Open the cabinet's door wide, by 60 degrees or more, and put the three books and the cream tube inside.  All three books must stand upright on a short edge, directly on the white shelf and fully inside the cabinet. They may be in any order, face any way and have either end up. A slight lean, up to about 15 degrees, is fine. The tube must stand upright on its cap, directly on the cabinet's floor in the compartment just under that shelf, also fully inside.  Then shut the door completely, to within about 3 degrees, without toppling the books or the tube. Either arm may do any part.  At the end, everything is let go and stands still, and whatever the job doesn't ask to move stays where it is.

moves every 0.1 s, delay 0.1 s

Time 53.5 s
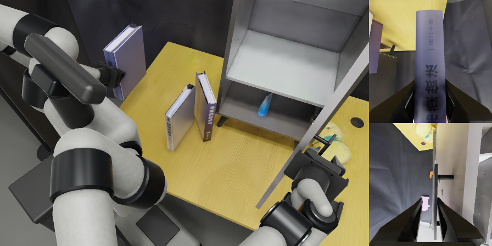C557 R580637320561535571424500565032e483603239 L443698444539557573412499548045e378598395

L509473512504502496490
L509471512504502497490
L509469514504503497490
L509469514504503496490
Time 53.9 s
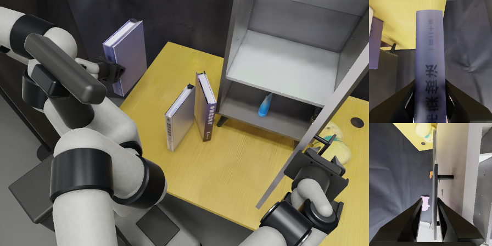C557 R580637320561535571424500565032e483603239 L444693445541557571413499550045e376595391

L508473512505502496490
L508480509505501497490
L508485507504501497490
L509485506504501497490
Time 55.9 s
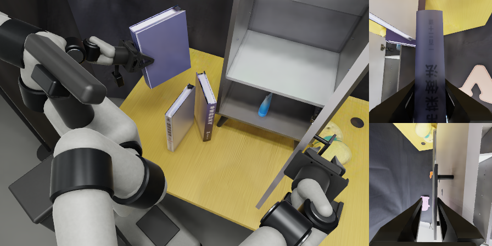C557 R580637320561535571424500565032e483603239 L483665425584545531462507592045e375593388

L540460424504539502490e505494500
L522473438504530504490e506493499
L510486461503518503490e505495499
L503497486501507502490e503497501
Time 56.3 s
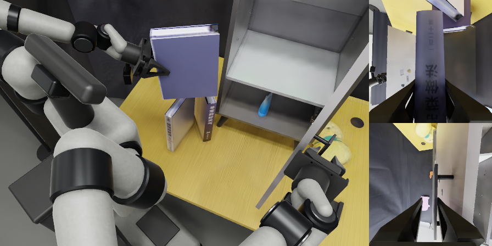C557 R580637320561535571424500565032e483603239 L494652399588547494506500600045e376592388

L500503500
L499506501
L499505501
L499504501
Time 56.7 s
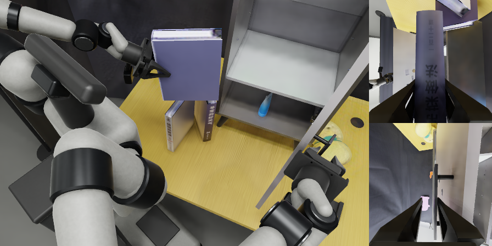C557 R580637320561535571424500565032e483603239 L494652399588547494507500600045e377591388

L499504501
L499504500
L499504500
L499502500
hold
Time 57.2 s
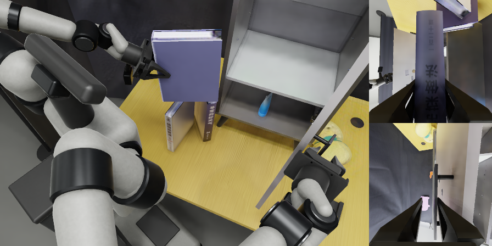C557 R580637320561535571424500565032e483603239 L494653399588548494507501600045e377591389

hold
L502501502500500501490e502499503
L508504505502500503490e509498511
L519507508504501504490e519496523
L531507510505501504490e530497534
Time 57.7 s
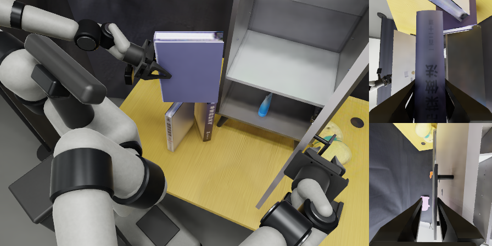C557 R580637320561535571424500565032e483603239 L497654400586551495507500600045e382591394

L542509508505502505490e540501542
L552509502505503504490e548507546
L562506494504504502490e555514546
L569502487502503499490e559521543
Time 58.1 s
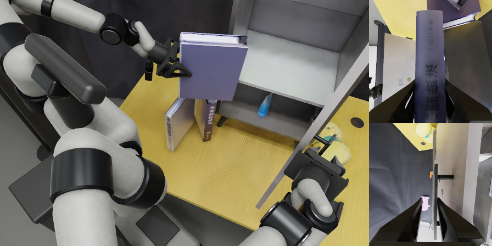C557 R580637320561535571424500565032e483603239 L516658403583556497509493599045e398594408

L573495479500503496490e560528538
L571489474499502494490e558533531
L566484471497501493490e554536524
L558480473495500493490e548535516
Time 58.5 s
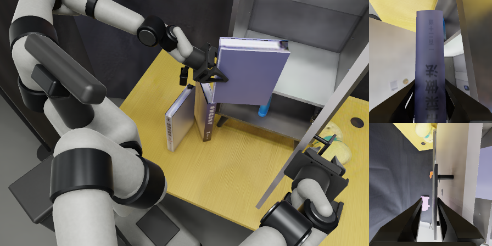C557 R580637320561535571424500565032e483603239 L543655395586551495509494599045e420604420

L547478477494499493490e540531510
L535480483495498494490e529524505
L522486490497499496490e518515502
L510491495e508506501
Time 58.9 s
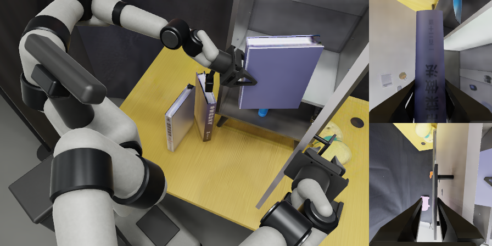C557 R580637320561535571424500565032e483603239 L556649387589545493507502600045e432614424

L504493500
L503492502
L503491502502499498490
L503491501502500498490
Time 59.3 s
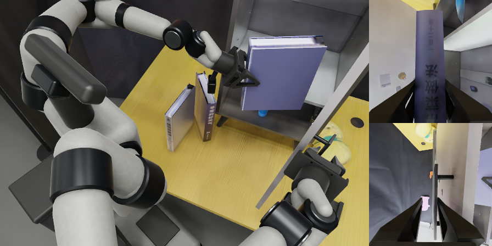C557 R580637320561535571424500565032e483603239 L557650388589546493506502600045e433615424

L503491500502500497490
L503492499
L502495498
L501496498
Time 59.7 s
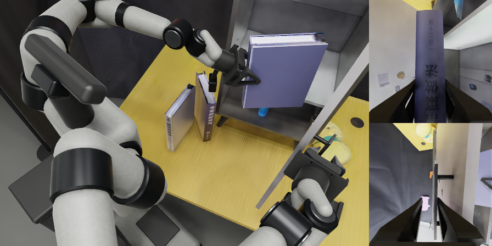C557 R580637320561535571424500565032e483603239 L557649389589544494506501600045e433615424

L501497498
L501498499
hold
hold
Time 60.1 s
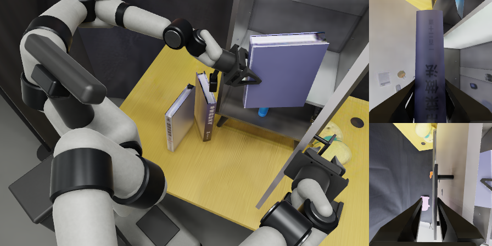C557 R580637320561535571424500565032e483603239 L558648388590543494506500600045e434616424

hold
L505500503499494501490
L511501506499488502490
L514501507499485502490
L514500507499485502490
L511500506500488501490
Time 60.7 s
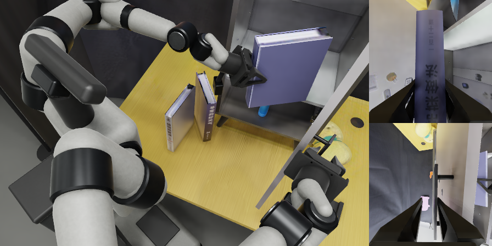C557 R580637320561535571424500565032e483603239 L562648390588546511487502599045e439617423

L511500506500488501490
L512501508499486502490
L510503506500489502490
L511501506500489502490
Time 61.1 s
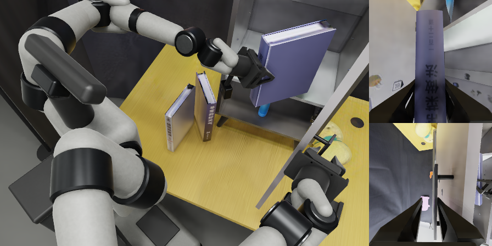C557 R580637320561535571424500565032e483603239 L566648392585547525471502596045e445618421

L512501510500486502490
L511501506500489502490
L511500505501489501490
L512501506500486502490
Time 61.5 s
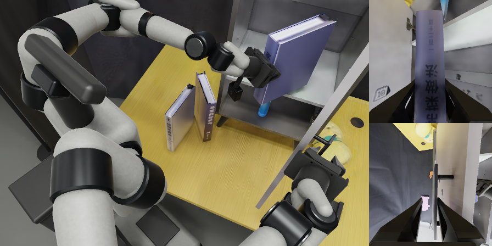C557 R580637320561535571424500565032e483603239 L571648395578549539455502589045e452619419

L510501505500488502490
L511501504501490502490
L512501508501487502490
L511500505501489502490
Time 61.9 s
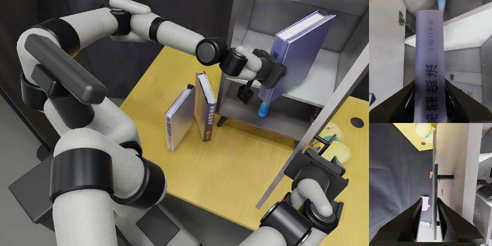C557 R580637320561535571424500565032e483603239 L575648397569550552439502579045e460620415

L511501505501493502490
L512502507501495502490
L513501507501495502490
L513501508501495502490
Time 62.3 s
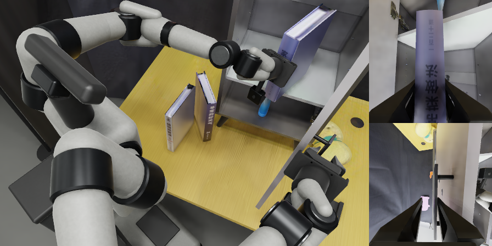C557 R580637320561535571424500565032e483603239 L580649399562552559431502572045e466621411

L513502507501495502490
L509501505502497502490
L509501505e508491492
L511501507e507490492
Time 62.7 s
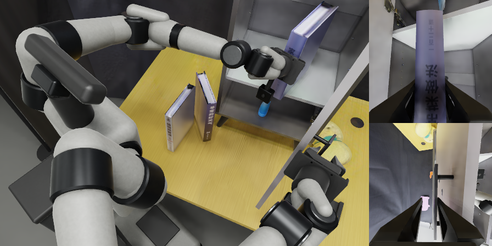C557 R580637320561535571424500565032e483603239 L584649401559553561427502568045e471621407

L513501507503501501490
L512503508502501502490
L513502508502502502490
L514500507502502501490
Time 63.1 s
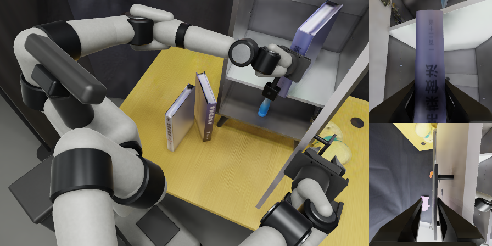C557 R580637320561535571424500565032e483603239 L589649404558553561427502568045e474619404

L509500504503502501490
L508501504503502502490
L511500506503503502490
L514499507503504501490
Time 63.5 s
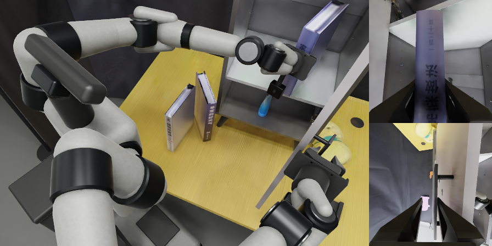C557 R580637320561535571424500565032e483603239 L594649405560553560428502570045e477619401

L513499509503504501490
L513501509503504501490
L513501507503504501490
L508499502502503502490
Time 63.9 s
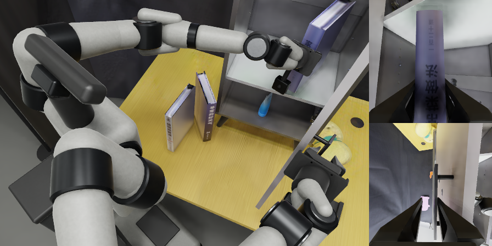C557 R580637320561535571424500565032e483603239 L599650410562553559430502572045e480618398

L507500502502503502490
L509501503503503501490
L509502505503503501490
L507502504502503502490
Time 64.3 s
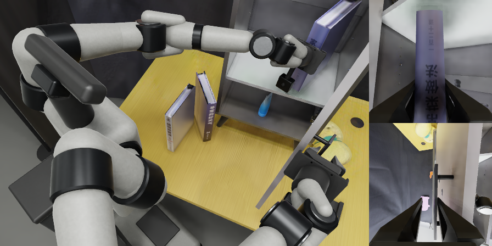C557 R580637320561535571424500565032e483603239 L603650411563553557432502573045e482617394

L507501503502503502490
L507501502503503501490
L506501501503503501490
L505501501502503502490
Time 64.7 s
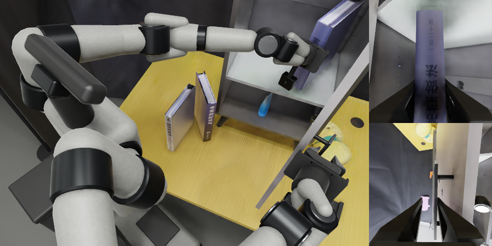C557 R580637320561535571424500565032e483603239 L605651412564553556433502575045e484616390

L503500501502502502490
L501501500503502501490
L500503498503502501490
L500505498503502501490
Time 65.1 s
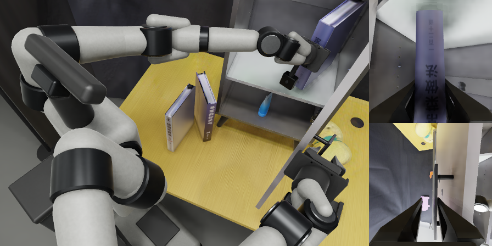C557 R580637320561535571424500565032e483603239 L606651413564553555434502575045e485616389

L499507499503502502490
L499508499503502502490
L499508499503501501490
L498508499502501501490
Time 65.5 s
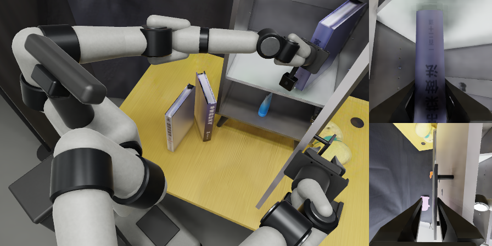C557 R580637320561535571424500565032e483603239 L606652413565553555434502575045e485616389

L498508498502502502490
L498507500503501502490
L497509501503501502490
L497508502503501502490
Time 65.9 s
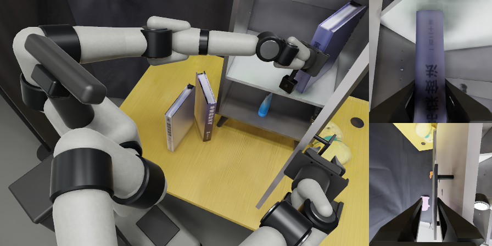C557 R580637320561535571424500565032e483603239 L607654411565553555435502576045e485617389

L497505502502501502490
L498503502502501502490
L498503501502501502490
L498503502502501502490
L497504504503500502490
L498503502
L498503502
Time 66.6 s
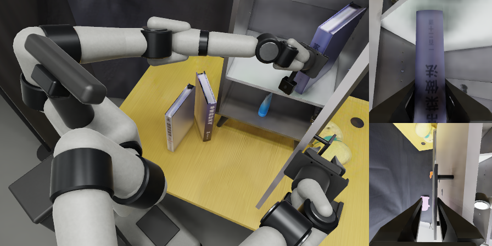C557 R580637320561535571424500565032e483603239 L606655411565552555435501576045e485618389

L498503502
L499502502
L499502502
L499502502
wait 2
L500501500500500500516
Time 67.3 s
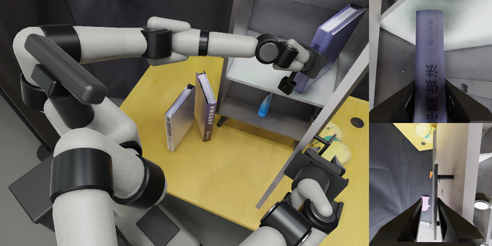C557 R580637320561535571424500565032e483603239 L606655411565552555435500576045e485617389

L500501500500500500516
L500501500499500500515
L499507498
L499507498
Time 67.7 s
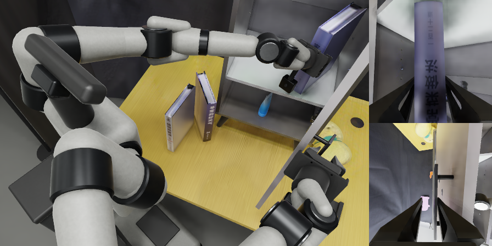C557 R580637320561535571424500565032e483603239 L607653411566550556435499576059e485617389

L499506498
L499504499
L495502496
L490501493
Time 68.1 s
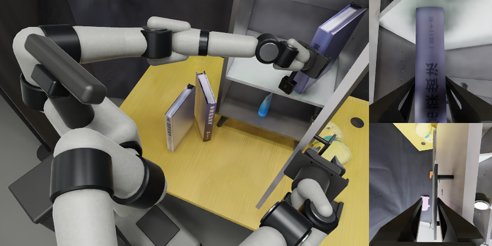C557 R580637320561535571424500565032e483603239 L606654411565552555435501576059e484618390

L488500492
L488499494
L492500498
L492501497
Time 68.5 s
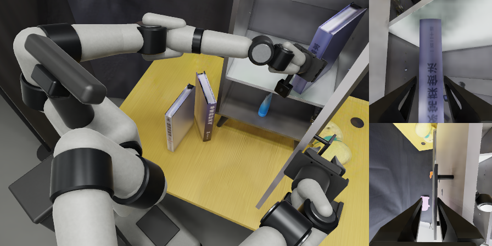C557 R580637320561535571424500565032e483603239 L602654407565552555435500576059e481619396

L490500494
L489500491
L489500493
L490501495
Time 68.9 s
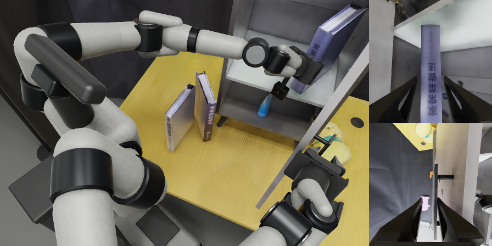C557 R580637320561535571424500565032e483603239 L598653404565552555435500576059e479619399

L491501495
L494501497
L494501497501500499500
L493501497
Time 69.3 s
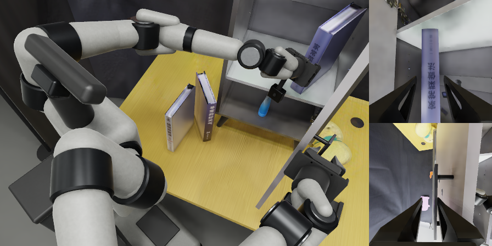C557 R580637320561535571424500565032e483603239 L596653402566551555435501576059e477620401

L493501497502500499500
L494500498
L494501497502500499500
L494500498
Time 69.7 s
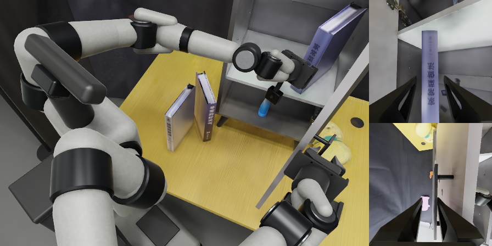C557 R580637320561535571424500565032e483603239 L594653401567550556435501576059e475620403

L494501498502500499500
L495500499
L495501498502500499500
L495500498
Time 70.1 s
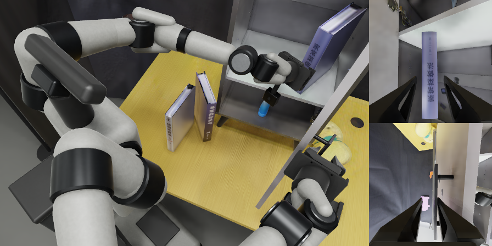C557 R580637320561535571424500565032e483603239 L592653400567548556436500577059e474621404

L495501498502500499500
L496500499
L495501499503500497500
L495500500504500495500
